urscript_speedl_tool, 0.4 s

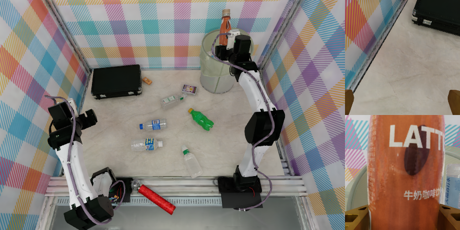R 244 637 741, -12 35 93, 99 -2 13, 54. L -417 718 392, -30 70 64, 91 0 42, 91. Camera 970, -1 87 50, 100 2 0

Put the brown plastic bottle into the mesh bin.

speedl(in_tool([-0.024, 0.015, 0.024, -0.03, 0.02, 0.04]), a=5) # right
rq_move(168) # right
speedl(in_tool([0.000, 0.000, 0.000, 0.00, 0.00, 0.00]), a=5) # left
rq_move(2) # left
